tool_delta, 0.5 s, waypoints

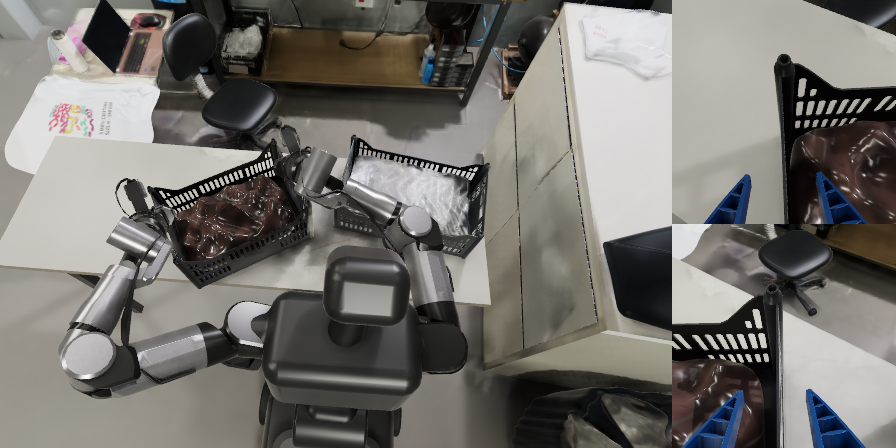R -127 978 719, -35 67 66, 89 0 46, 39. L -491 979 529, -33 68 65, 89 -1 45, 40. Camera 1234, 2 89 46, 100 -2 0

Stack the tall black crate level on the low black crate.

R454501538500500500501 L455500539500500500501
